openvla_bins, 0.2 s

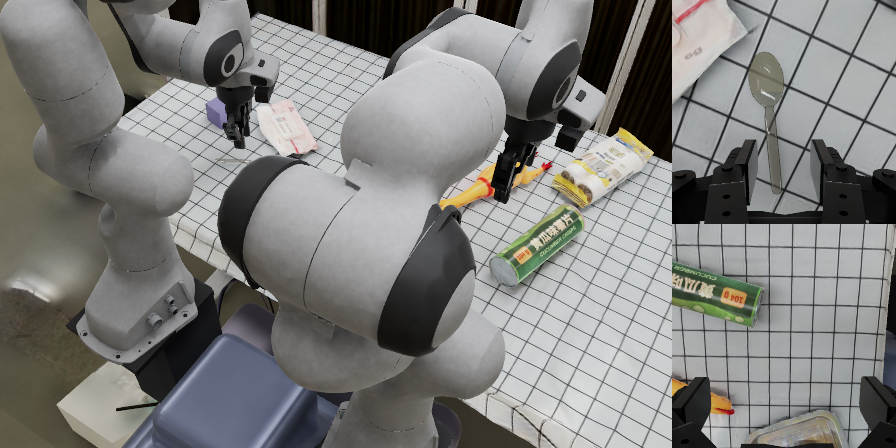R 271 -69 1082, 2 65 76, -54 65 -54, 85. L -194 -183 1464, 1 65 76, -17 75 -64, 32. Camera 1085, 0 -65 -76

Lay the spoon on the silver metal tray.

128 128 128 128 128 128 255 124 136 147 128 121 120 96
